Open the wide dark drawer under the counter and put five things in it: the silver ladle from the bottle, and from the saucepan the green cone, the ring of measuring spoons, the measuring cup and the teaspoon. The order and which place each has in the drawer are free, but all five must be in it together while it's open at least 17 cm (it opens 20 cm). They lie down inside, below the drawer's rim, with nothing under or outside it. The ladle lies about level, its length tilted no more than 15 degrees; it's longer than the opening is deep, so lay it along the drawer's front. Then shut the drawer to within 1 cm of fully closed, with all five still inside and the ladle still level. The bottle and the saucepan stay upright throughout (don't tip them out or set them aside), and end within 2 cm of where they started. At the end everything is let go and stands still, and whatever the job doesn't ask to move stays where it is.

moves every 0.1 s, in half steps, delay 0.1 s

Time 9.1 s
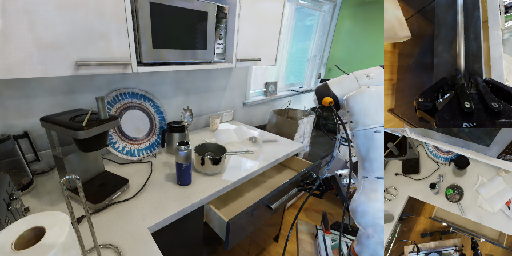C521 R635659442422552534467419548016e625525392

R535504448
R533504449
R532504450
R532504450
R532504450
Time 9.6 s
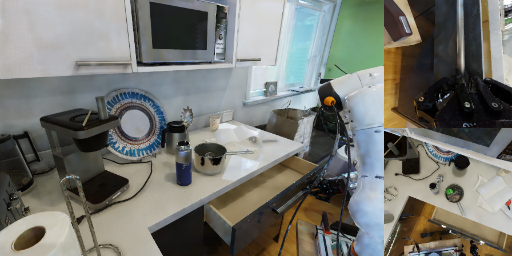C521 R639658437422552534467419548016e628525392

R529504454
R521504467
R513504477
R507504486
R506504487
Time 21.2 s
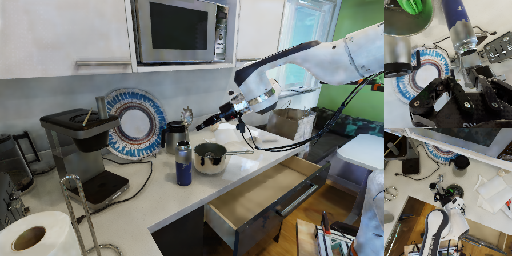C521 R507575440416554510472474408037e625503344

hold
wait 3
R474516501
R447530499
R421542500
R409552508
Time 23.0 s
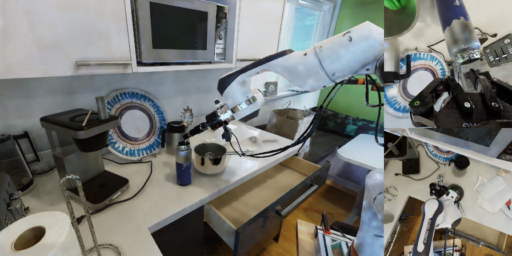C521 R493584438416554508474473407037e613505349

R482506517502506499500
R486506512500504500463
R493504507500502500463
R498500504500502500466
R501496502500500500476
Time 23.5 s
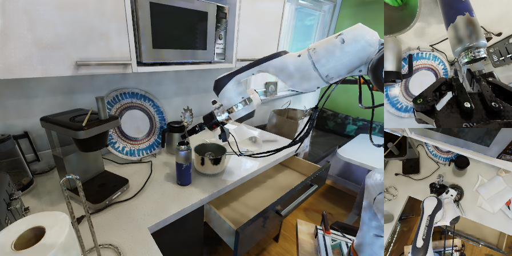C521 R490585440417555510472475407019e610506350

R503494498500500500486
R505496497
R507500496
R507502496
R507502496
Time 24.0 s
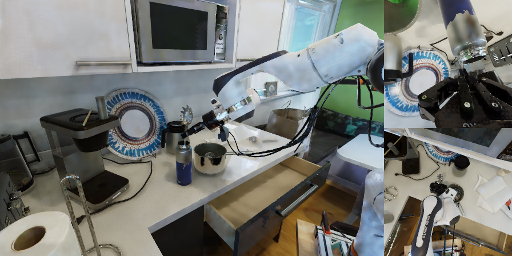C521 R490584441417554511472475407003e610506350

R507502496
R507502496
R507502496
R507502496
R504484492504500499497
R503468486511500498497
R499426484518500498497
R496388479522498497497
R494350480519500499497
R495330482514500500497
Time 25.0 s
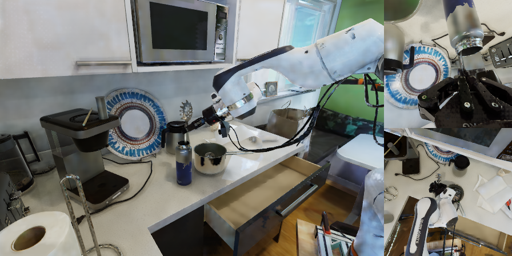C521 R490576439418556515471483406003e614505348

R495322489511500502497
R495322496508500502497
R494342502
R492362503502498499497
R492378503
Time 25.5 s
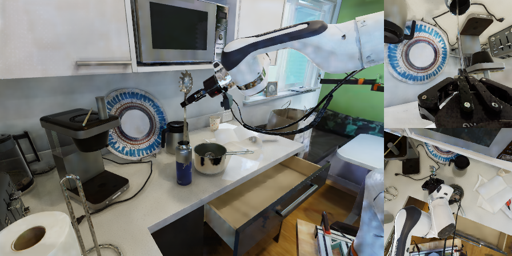C521 R490545437418553520471491405003e623503342

R491386504501498497497
R489420505
R489452505
R491480504
R492494506
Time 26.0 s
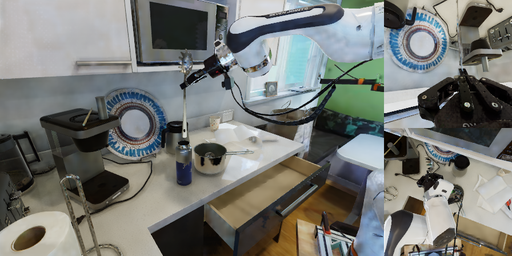C521 R490529437418553521470492405003e625503340

R492496506
R490494507
R490496507
R492498506
R495500503
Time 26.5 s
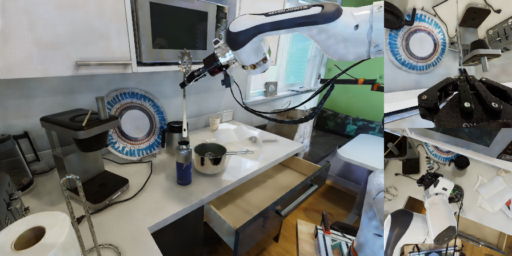C521 R489528437418554520471492405003e624503341

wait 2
R503498498
R503498498
R503498498
R503500498
R503500498
R503500498
R503500498
R528514506496504493497
R555530514490508485497
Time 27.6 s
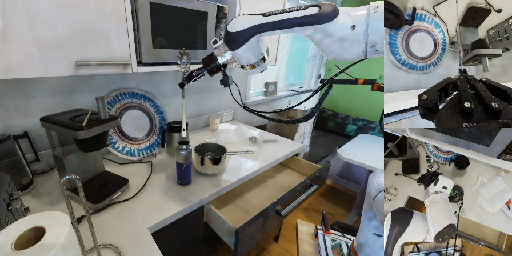C521 R489529438419555520471492405003e623503341

R575540520488510479497
R589548522486512476497
R593550520486512476497
R591554518483512475497
R589554515483512475497
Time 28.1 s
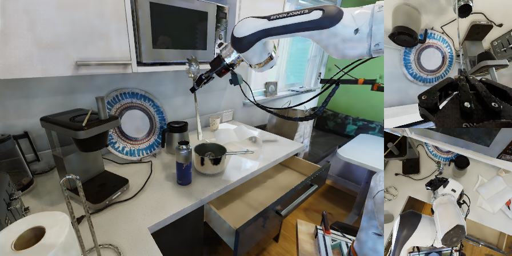C521 R502535443429567520464489407003e625503341

R588554516485512477497
R586552517486512476497
R585552516486512476497
R585552516485512477497
R583550517485512477497
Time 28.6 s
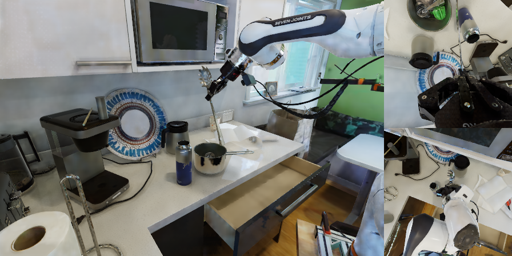C521 R519545448443580519454488412003e627503340

R582548518486514478497
R580546519484514479497
R577546521484516479497
R575548522482516481497
R573550526483518482497
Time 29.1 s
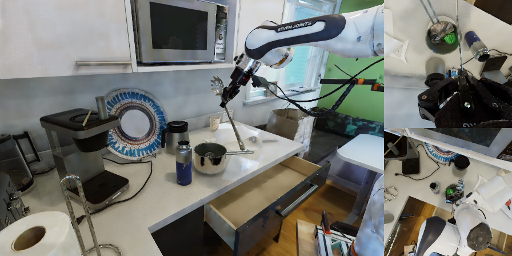C521 R536554452458589515444487418003e627503341

R571550527482518483497
R569550528483520485497
R569548528481522486497
R568548529482522488497
R569548528481524489497
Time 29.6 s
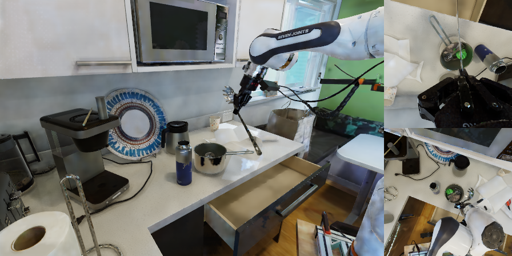C521 R552563456469595509432484429003e627503343

R569548528482524491497
R569548528480526492497
R568548527480528492497
R568548527480528492497
R567548528481528493497
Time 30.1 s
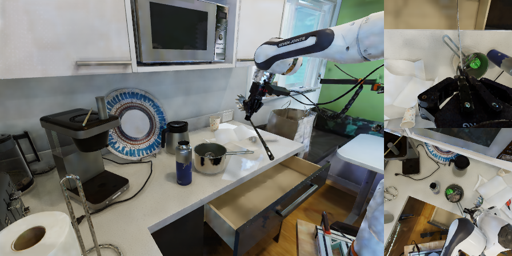C521 R568572460476597502419481444003e626503346

R567548528479530494497
R567550528481530496497
R567550528479532497497
R564550527480534499497
R561548527478536500497
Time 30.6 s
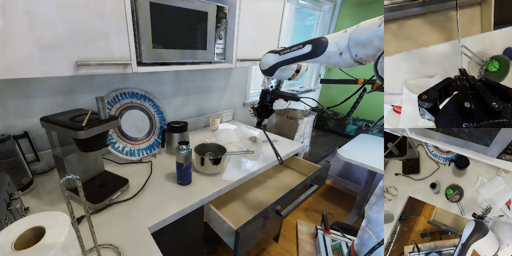C521 R584582464480598495409480464003e624504351

R558548526479536502497
R557548527479538504497
R557548527480538506497
R558550529481540508497
R558550529481540508497
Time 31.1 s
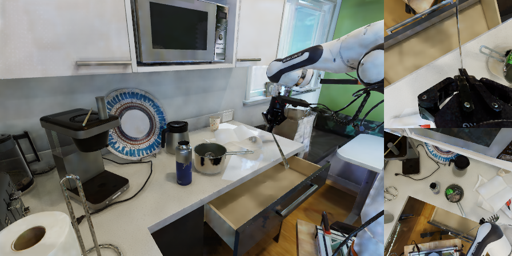C521 R600591468480597488403479490003e623506358

R556550530481542508497
R556548530481542508497
R557548532481542508497
R557548532481542508497
R558550533480542506497
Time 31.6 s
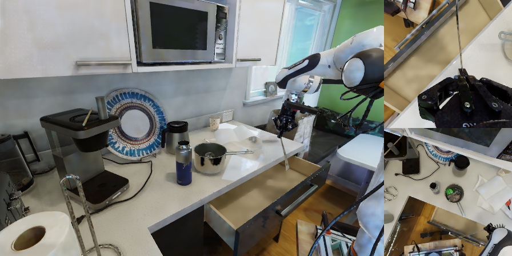C521 R615600471475595483404478519003e622509366

R559550535480542506497
R560550537480542506497
R560552537481542508497
R562552538483542507497
R578546542483546507497
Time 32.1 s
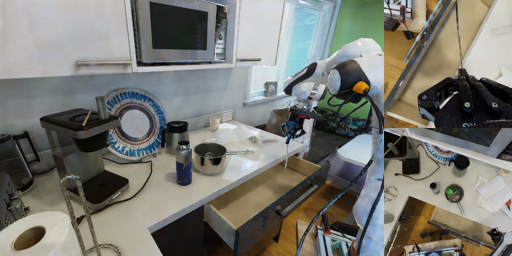C521 R627611474469593478413482545003e622513376

R588546538482548509497
R500500500500500500497
R500500500500500500497
R494488494
R497488495
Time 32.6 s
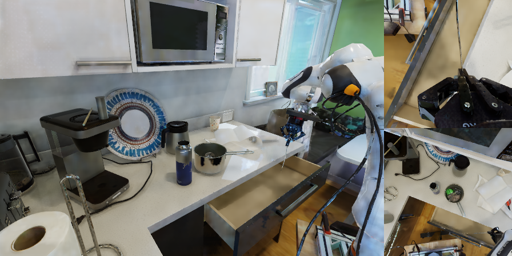C521 R628614475471593476415487551003e621516380

R492488496
R492490496
R491492494
R491496494
R492498496
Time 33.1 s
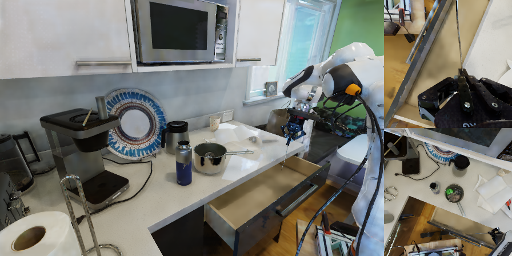C521 R629612475470593477415486551003e621515379

R492500496
R495502496
R498504497
hold
hold
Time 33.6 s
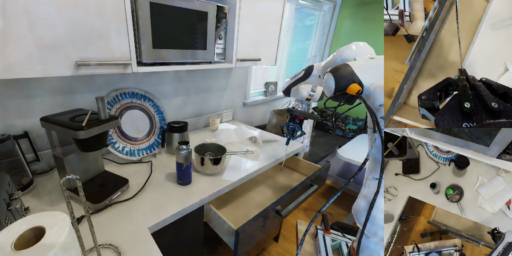C521 R628612474470592476415486551003e621515379

hold
hold
hold
R488514489498508501497
R472528476497514502497
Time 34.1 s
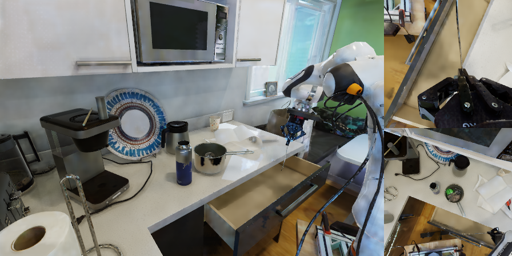C521 R628612474470592476415485550003e621515379

R467548464492528506497
R468558463490538507497
R477548472492536506497
R487544480492536506497
R490536485493534504497
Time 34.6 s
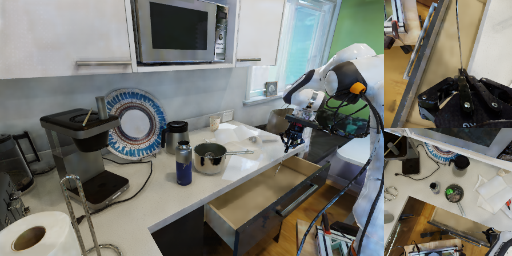C521 R624621467465590475422486561003e621514377

R491532489493534504497
R492522496495526503497
R493518497496524505497
R494516502498522504497
R495516503497522502497
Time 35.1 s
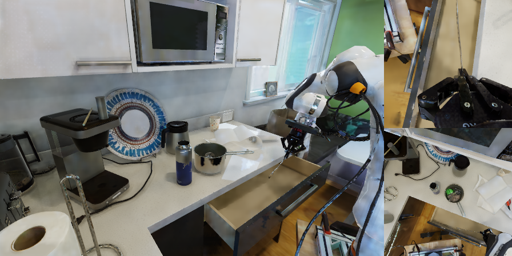C521 R624626464459588476431487571003e622514377

R497516502497522502497
R497516502497522502497
R497518502497522502497
R498514504497520502497
R497510507498516501497
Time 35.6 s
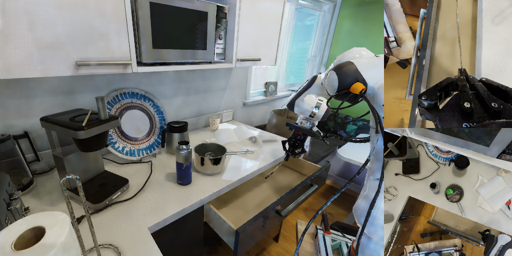C521 R624629462456587477436488576003e622514377

R498504511498512501497
R498502511500510500497
R499500513500510500497
R499500513500510500497
R498500511500508500497
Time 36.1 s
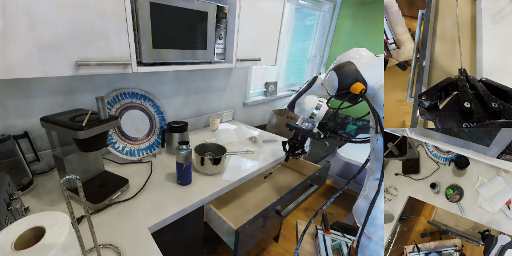C521 R624630462455587478439489578003e622514377

R498502508
R499502506
R498502504
hold
hold
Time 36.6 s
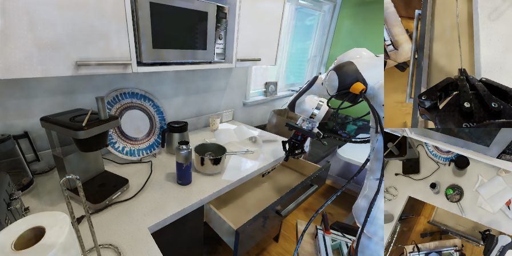C521 R623630463455587479441488580003e622514377

hold
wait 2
R511530505
R518558509
R525584512
R529602514
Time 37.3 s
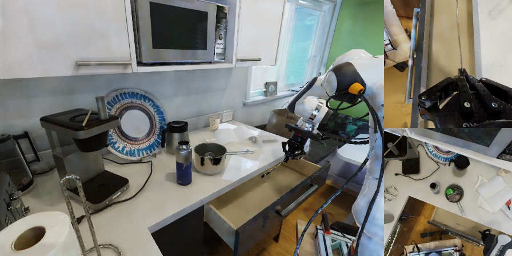C521 R624633464454587480443489581003e622515379

R530608516499496498497
R529606519
R531602525
R530600528500494500497
R532600529501494502497
